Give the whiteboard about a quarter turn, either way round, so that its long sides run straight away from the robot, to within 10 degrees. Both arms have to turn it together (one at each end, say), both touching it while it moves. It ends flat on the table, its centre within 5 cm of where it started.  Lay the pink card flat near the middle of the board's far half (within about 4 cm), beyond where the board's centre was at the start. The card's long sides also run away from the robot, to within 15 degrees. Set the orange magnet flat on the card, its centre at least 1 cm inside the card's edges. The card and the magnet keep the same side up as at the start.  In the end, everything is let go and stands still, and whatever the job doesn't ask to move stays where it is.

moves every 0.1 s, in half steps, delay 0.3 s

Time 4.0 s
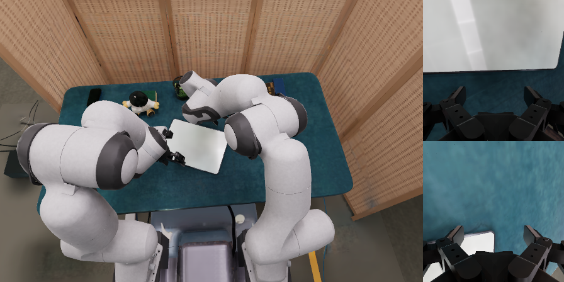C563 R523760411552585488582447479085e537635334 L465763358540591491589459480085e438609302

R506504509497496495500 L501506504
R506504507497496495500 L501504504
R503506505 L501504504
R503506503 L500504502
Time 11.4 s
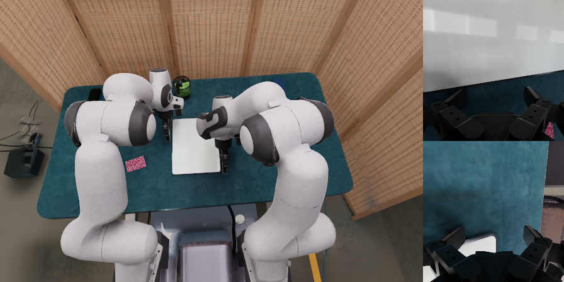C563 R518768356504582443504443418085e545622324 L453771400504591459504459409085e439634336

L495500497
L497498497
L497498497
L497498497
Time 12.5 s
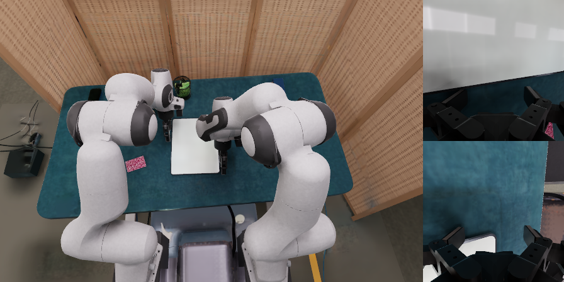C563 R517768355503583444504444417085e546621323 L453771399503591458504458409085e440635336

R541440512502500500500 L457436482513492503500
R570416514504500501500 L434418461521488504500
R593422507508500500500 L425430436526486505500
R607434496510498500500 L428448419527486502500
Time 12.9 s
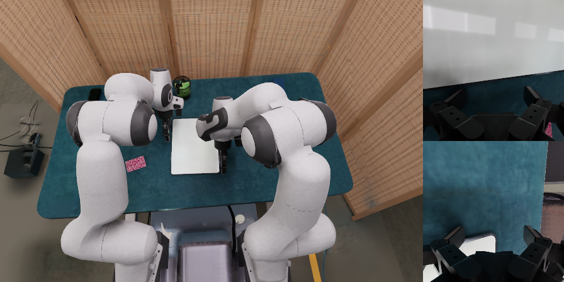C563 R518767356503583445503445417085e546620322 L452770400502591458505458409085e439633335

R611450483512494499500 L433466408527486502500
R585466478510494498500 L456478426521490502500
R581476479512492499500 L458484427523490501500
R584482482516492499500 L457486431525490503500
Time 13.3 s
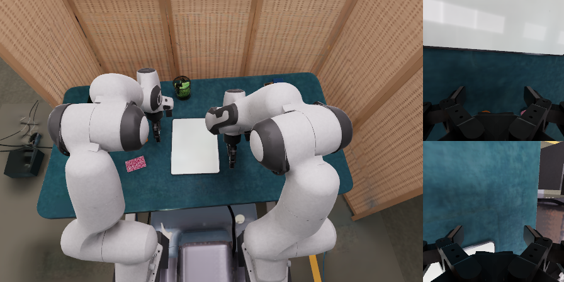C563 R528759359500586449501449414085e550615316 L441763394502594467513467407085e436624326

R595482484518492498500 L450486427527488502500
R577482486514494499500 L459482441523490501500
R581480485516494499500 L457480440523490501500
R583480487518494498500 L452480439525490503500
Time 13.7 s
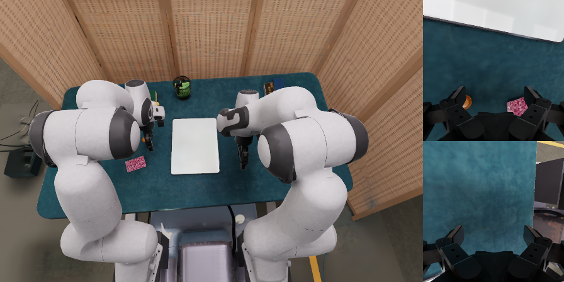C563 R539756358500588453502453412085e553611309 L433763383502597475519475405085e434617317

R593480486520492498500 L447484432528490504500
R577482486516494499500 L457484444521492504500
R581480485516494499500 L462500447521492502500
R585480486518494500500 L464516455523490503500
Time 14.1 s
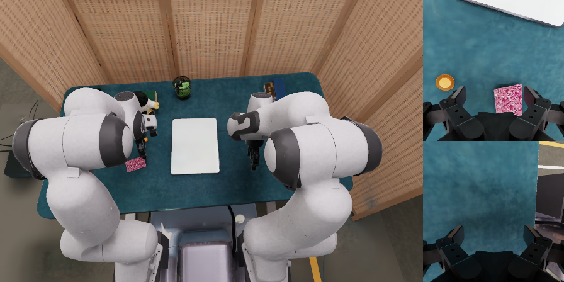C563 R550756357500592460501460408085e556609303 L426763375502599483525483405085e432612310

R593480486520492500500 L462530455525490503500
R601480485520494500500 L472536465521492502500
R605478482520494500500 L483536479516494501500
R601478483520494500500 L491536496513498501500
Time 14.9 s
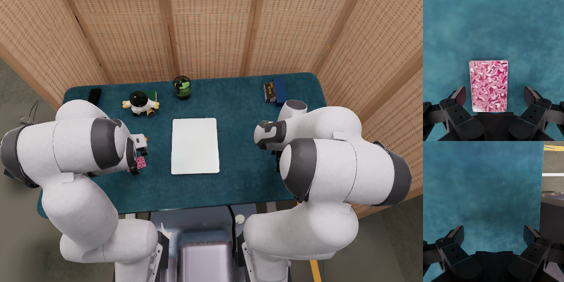C563 R576753356499597477501477403085e561605292 L417771361500600497535498406085e429611308

R574484484516494499500 L497496517506502499500
R563486487514494499500 L497496517506502499500
R550486487512494499500 L497498513506502499500
R541488489510494498500 L498498509
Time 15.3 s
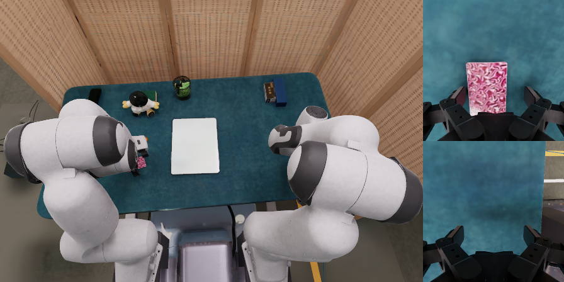C563 R590751355500599487502487401085e564604287 L417772361500600498535498406085e429612310

R529490490506494499500
R523490491506494499500
R521492492508494500500
R521492492510494500500
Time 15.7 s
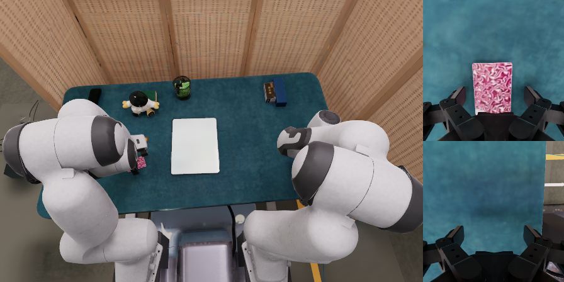C563 R598750354500600493501493400085e565604286 L417772363500600500534500406085e428612310

R522492489510494500500
R520490490511496502500
R514490491509496502500
R509490492506496501500
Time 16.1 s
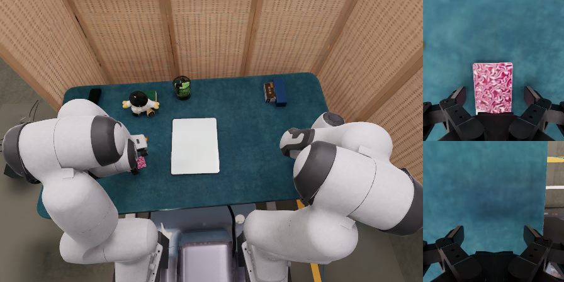C563 R601750354501600496502496400085e566604285 L417772363500600501534500406085e428612310

R503492493
R499492494
R499494494
R499494494
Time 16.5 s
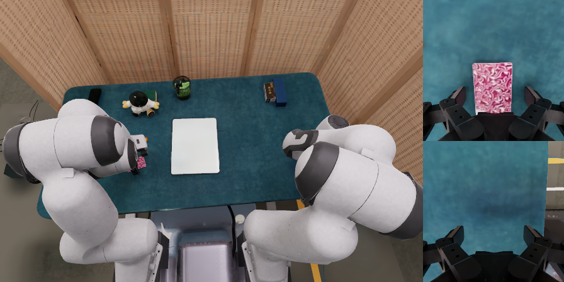C563 R604750354500600499503499400085e566604284 L417772363500600500534500406085e428613310

R499494494
R499496494
R499496496
hold
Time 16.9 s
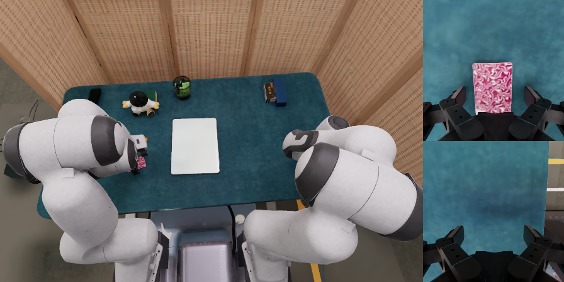C563 R603749354500600499504499400085e566604283 L417772363500600500534500406085e428613310

hold
hold
hold
hold
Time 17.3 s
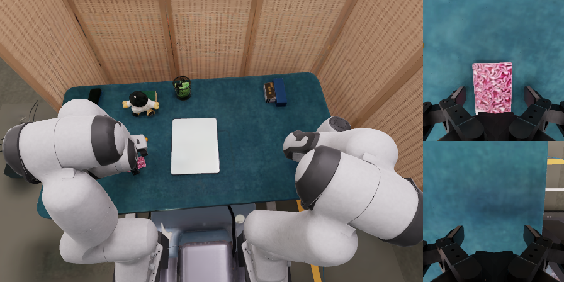C563 R603749353500600500504500400085e566604282 L417772363500600500534500406085e428613310

L500500500500500500466
L500500500500500500466
L500500500500500500470
L500500500500500500480
L500500500500500500490
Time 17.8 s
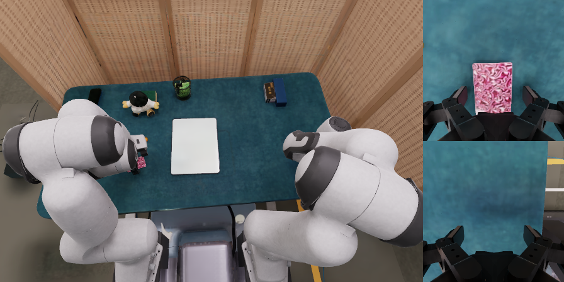C563 R603748353500600500504500400085e565604281 L417772363500600500534500406076e428613310

L501498496
L501500496
L501500496
L501498496
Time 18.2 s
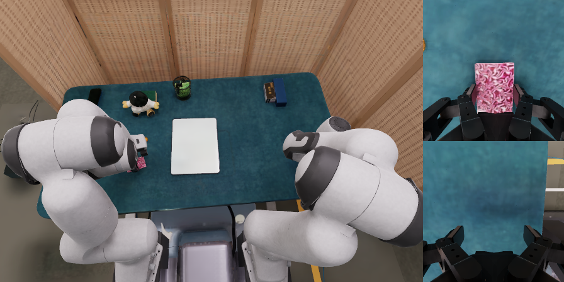C563 R603749353500600500504500400085e565604282 L417771363500600501534501406052e428612310

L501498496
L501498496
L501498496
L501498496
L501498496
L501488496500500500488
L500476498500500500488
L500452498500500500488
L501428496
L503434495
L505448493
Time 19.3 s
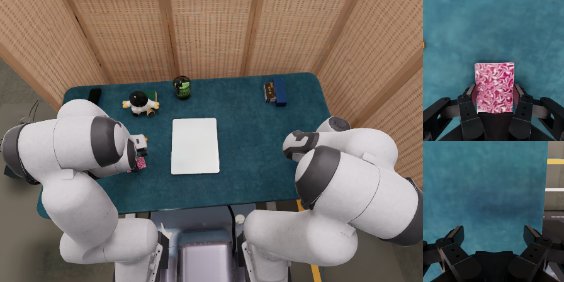C563 R603749353500600500505500400085e566604282 L416771363500600501534501406052e428612309

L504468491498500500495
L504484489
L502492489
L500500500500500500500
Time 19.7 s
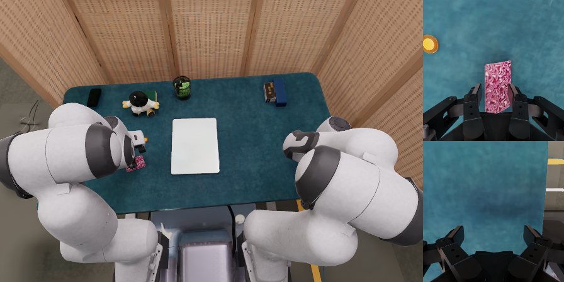C563 R603749353500600500505500400085e566604282 L416764364501600502533501406040e429609302

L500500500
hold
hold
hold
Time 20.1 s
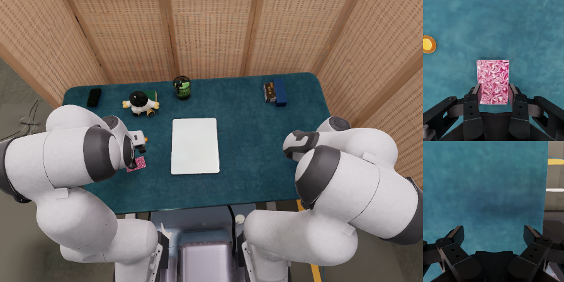C563 R603749353500600500505500400085e566604282 L417763362500600500533500406040e429608300

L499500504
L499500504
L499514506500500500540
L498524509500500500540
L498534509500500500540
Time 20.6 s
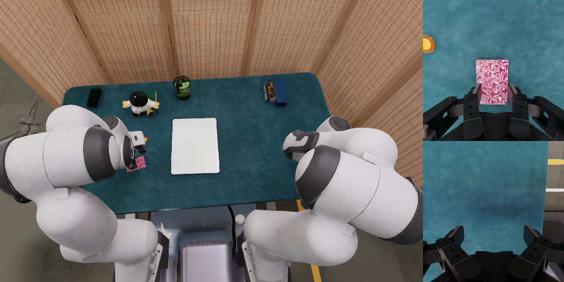C563 R603749353500600500504500400085e566604282 L417763362500600500533500406040e429608300

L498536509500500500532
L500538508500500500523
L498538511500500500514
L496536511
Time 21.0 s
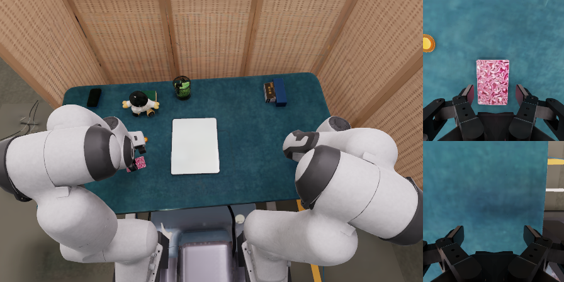C563 R603749353500600500504500400085e566604282 L417764362500600501534501406067e429608301

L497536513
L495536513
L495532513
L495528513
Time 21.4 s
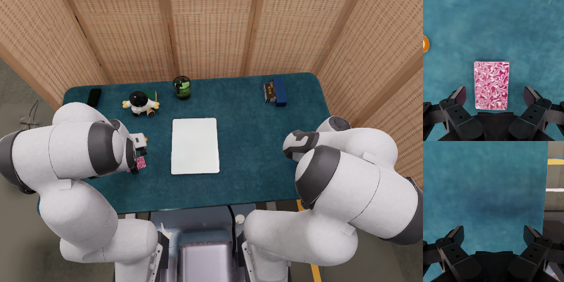C563 R603749353500600500504500400085e566604282 L417767362500600501535501406085e429610305

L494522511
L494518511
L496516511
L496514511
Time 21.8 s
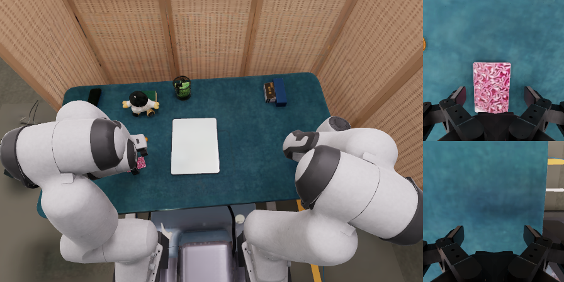C563 R603749353500600500504500400085e566604282 L417770362500600501535501406085e429611307

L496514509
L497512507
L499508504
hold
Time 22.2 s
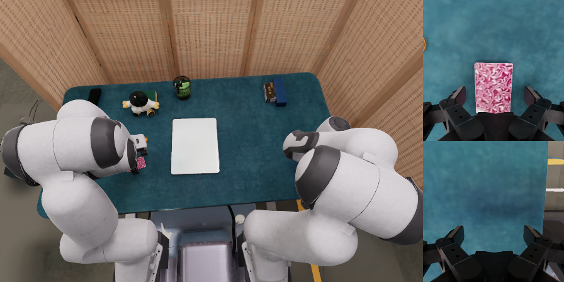C563 R603749353500600500504500400085e566604282 L417771363500600501534501406085e429612309

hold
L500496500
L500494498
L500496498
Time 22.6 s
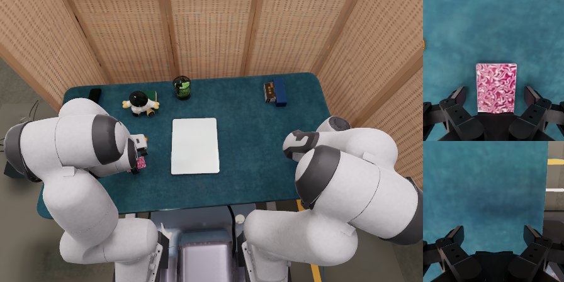C563 R603749353500600500504500400085e566604282 L416772364500600501534500406085e428613311

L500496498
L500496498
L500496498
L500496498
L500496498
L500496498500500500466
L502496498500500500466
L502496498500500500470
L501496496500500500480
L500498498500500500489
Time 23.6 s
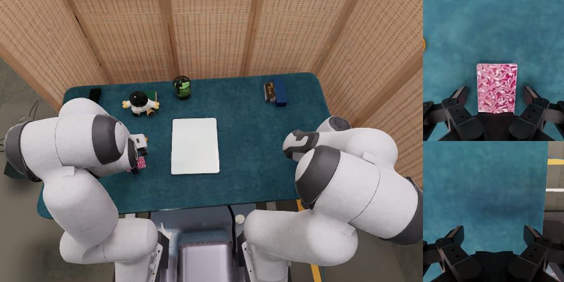C563 R603749353500600500504500400085e566604282 L416772364500600501534501406076e428613311

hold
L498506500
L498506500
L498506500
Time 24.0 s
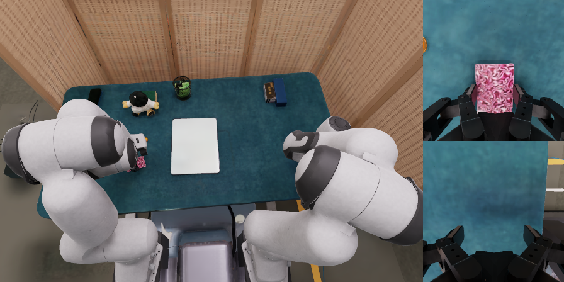C563 R603749353500600500504500400085e566604282 L416771363501600501534501406052e428612310

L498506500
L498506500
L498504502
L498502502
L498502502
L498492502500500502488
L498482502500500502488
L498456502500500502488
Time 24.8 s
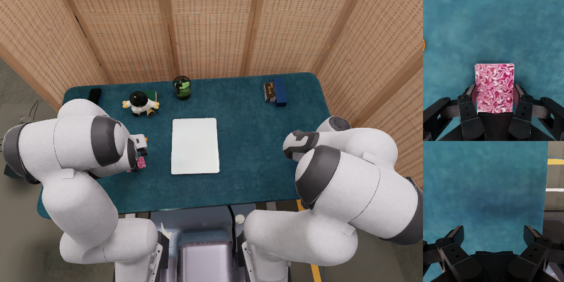C563 R603749353500600500504500400085e566604282 L416771363501600501534500406052e428612310

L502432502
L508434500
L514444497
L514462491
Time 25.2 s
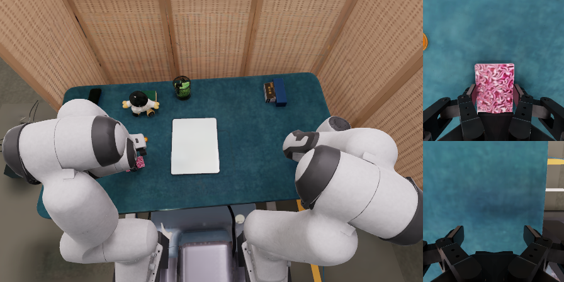C563 R603749353500600500504500400085e566604282 L415770364500600501534501406052e429612309

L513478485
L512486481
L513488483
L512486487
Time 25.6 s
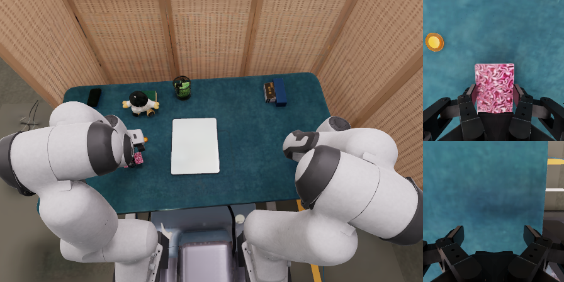C563 R603749353500600500504500400085e566604282 L415764366500600502533502406052e429609303

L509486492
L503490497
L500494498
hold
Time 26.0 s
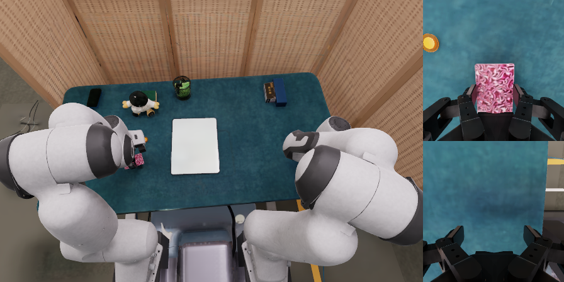C563 R603749353500600500504500400085e566604282 L416764364500600501534501406052e429608302

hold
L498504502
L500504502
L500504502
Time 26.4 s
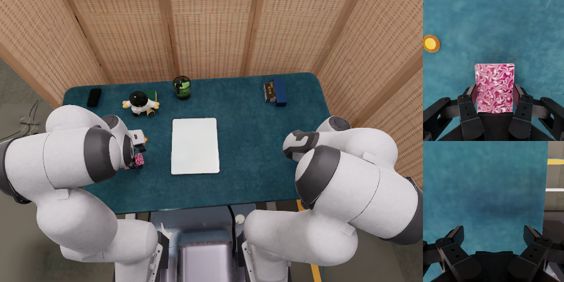C563 R603749353500600500504500400085e566604282 L416762363500600501534501406052e429608299

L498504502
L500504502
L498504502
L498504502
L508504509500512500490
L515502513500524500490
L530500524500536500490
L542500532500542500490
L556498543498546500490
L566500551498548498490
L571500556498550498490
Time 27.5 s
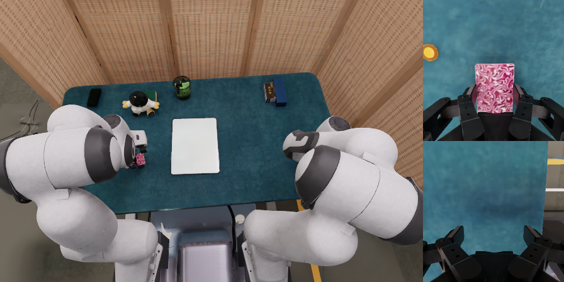C563 R603749353500600500504500400085e566604282 L419762364500600501524501403052e430608300

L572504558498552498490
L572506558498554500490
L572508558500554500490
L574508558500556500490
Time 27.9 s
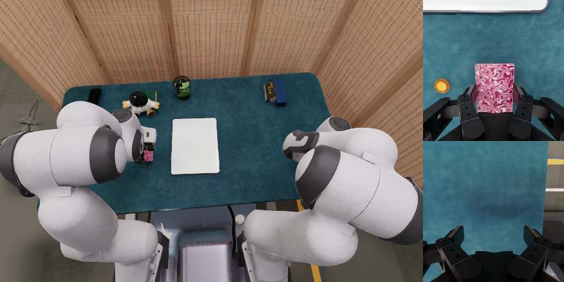C563 R603749353500600500504500400085e566604282 L429761371500600501501501400052e432608301

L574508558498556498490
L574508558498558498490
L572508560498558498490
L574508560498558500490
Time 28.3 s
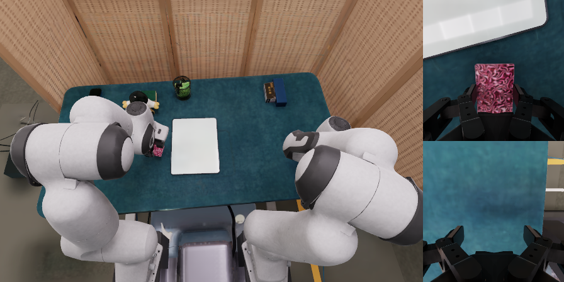C563 R603749353500600500504500400085e566604282 L440761378500600501475501403052e435610305

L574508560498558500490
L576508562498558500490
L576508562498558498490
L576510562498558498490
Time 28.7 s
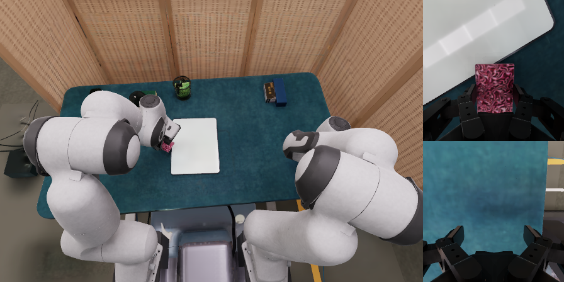C563 R603749353500600500504500400085e566604282 L451761385500600501449501414052e437613310

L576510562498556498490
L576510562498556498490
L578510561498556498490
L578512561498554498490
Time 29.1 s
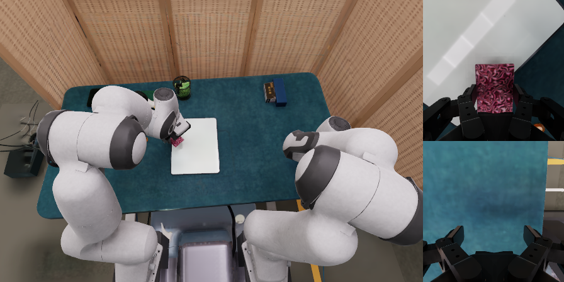C563 R603749353500600500504500400085e566604282 L462761393500600501427500432052e440616315

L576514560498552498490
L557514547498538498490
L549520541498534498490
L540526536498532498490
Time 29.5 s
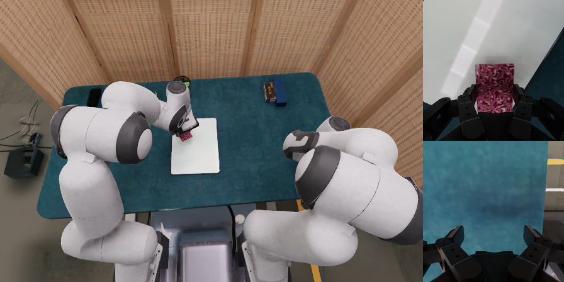C563 R603749353500600500504500400085e566604282 L473761400500600501411500454052e442619320

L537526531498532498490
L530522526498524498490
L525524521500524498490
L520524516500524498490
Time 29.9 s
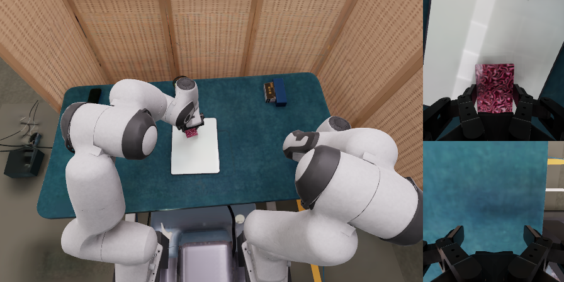C563 R603749353500600500504500400085e566604282 L480763405500600500405500469052e443623325

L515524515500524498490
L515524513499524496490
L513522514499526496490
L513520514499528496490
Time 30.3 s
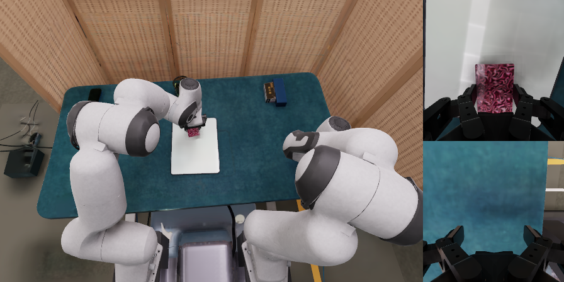C563 R603749353500600500504500400085e566604282 L482766407499600500402499480052e444626328

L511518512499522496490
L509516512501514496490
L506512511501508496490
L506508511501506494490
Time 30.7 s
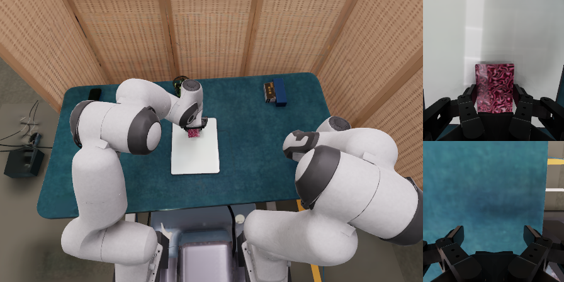C563 R603749353500600500504500400085e566604282 L483768407499600500400499491052e445628330

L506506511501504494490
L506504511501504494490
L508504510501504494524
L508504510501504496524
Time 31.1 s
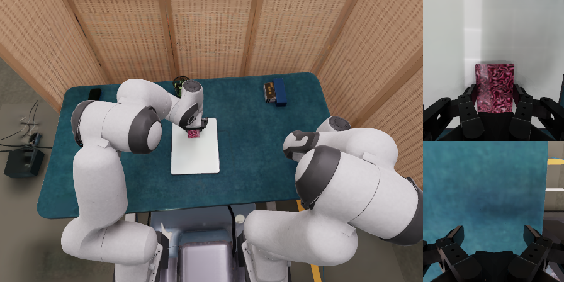C563 R603749353500600500504500400085e566604282 L483769407498600499400498494052e445629330

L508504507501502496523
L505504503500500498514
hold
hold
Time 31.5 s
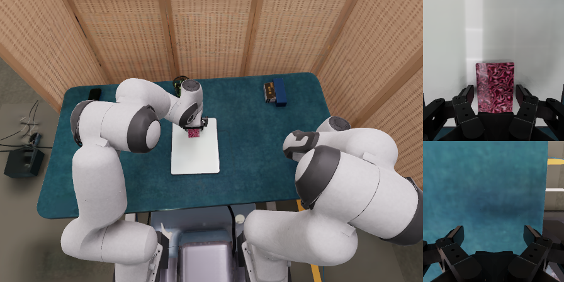C563 R603749353500600500504500400085e566604282 L484770409500600500400500496067e444630331

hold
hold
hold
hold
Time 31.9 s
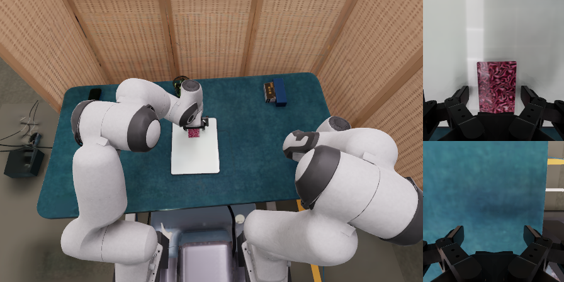C563 R603749353500600500504500400085e566604282 L484770409501600500400501496076e444630332

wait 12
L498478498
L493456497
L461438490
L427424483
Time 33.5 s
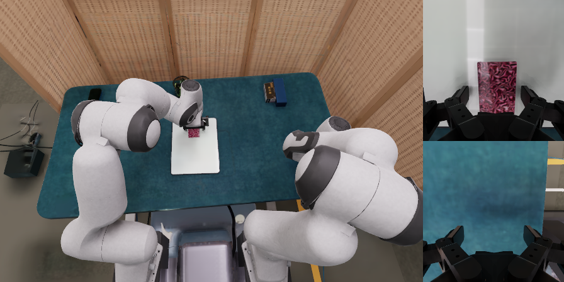C563 R603749353500600500504500400085e566604282 L484770409501600499400501496076e443630331

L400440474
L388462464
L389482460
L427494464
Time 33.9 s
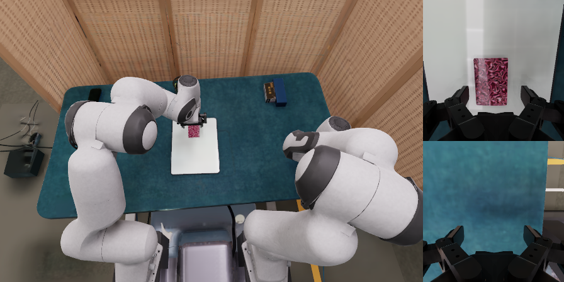C563 R603749353500600500504500400085e566604282 L480763409501600499400501496076e442626328

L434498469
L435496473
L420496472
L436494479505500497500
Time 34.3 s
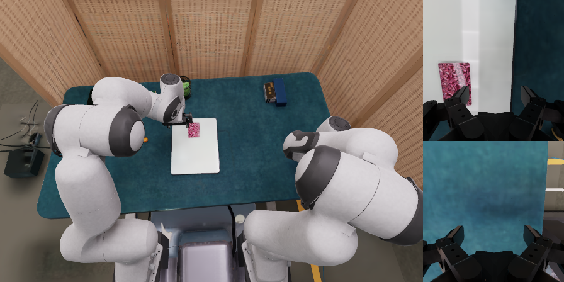C563 R603749353500600500504500400085e566604282 L464760406499600498400499495076e436621323

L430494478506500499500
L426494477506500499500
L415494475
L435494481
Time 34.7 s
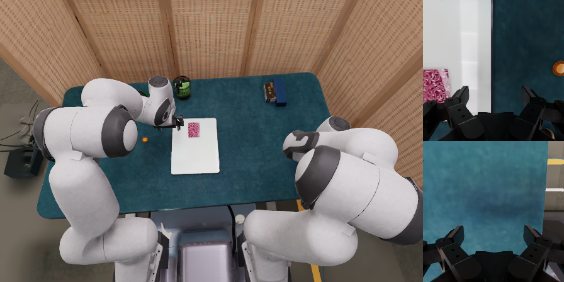C563 R603749353500600500504500400085e566604282 L454760403500600497400500496076e432619321

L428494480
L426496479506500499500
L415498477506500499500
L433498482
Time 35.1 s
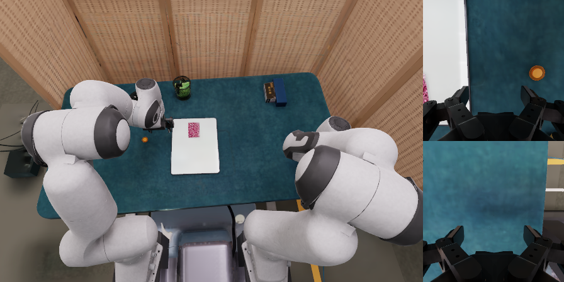C563 R603749353500600500504500400085e566604282 L443760400500600497400500496076e429618318

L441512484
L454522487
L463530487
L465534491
